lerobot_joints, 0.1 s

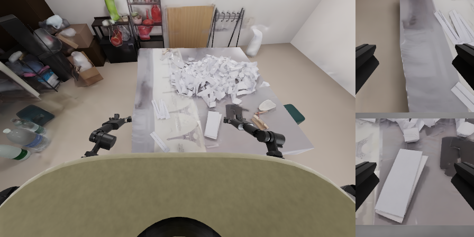R joints -99 77 100 -99 25 45 -12, 597 -399 280, 73 3 -68, 2 -100 -3, 78. L joints -81 -91 105 -99 19 45 -21, 605 405 285, 74 1 -67, 1 -100 0, 78. Torso joints 433. Base. Camera 119 0 1046, 53 0 -85, 0 -100 0
{"right_j1.pos": -99.4, "right_j2.pos": 77.1, "right_j3.pos": 99.9, "right_j4.pos": -98.7, "right_j5.pos": 24.7, "right_j6.pos": 45.0, "right_j7.pos": -12.2, "right_grip.pos": 100, "left_j1.pos": -80.9, "left_j2.pos": -91.1, "left_j3.pos": 104.7, "left_j4.pos": -99.0, "left_j5.pos": 19.3, "left_j6.pos": 44.6, "left_j7.pos": -21.3, "left_grip.pos": 100, "t1.pos": 433.0, "forward.pos": 0.0, "left.pos": 0.0, "turn_left.pos": 0.0}

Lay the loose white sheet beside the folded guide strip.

{"right_j1.pos": -99.4, "right_j2.pos": 77.1, "right_j3.pos": 99.9, "right_j4.pos": -98.7, "right_j5.pos": 24.7, "right_j6.pos": 44.9, "right_j7.pos": -12.2, "right_grip.pos": 100, "left_j1.pos": -80.9, "left_j2.pos": -91.1, "left_j3.pos": 104.7, "left_j4.pos": -99.0, "left_j5.pos": 19.3, "left_j6.pos": 44.6, "left_j7.pos": -21.3, "left_grip.pos": 100, "t1.pos": 433.0, "forward.pos": 4.0, "left.pos": -0.4, "turn_left.pos": 1.2}
